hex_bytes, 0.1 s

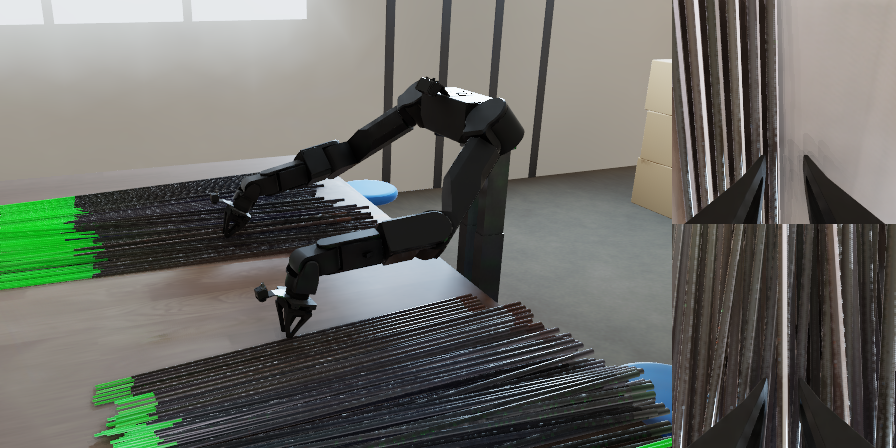R -353 766 2013, -49 86 -18, -32 1 95, 24. L -115 779 1398, -25 96 -12, -44 0 90, 29. Camera 805, 0 34 94, 100 0 0

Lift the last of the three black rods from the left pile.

800800800800800800C287EC7FE8148017F8800B38
